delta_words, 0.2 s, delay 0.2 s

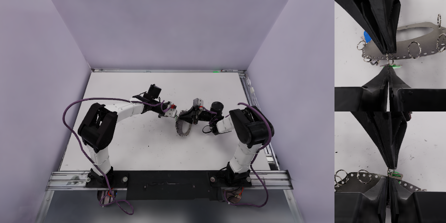R 81 755 422, -99 5 15, 15 1 99, 2. L 43 753 431, 87 49 -12, -31 34 -89, 3. Camera 854, 0 86 52, 100 0 0

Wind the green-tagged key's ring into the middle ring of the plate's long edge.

R down 1 tipaway 0 close 2 L near 4 tipaway 0 close 3
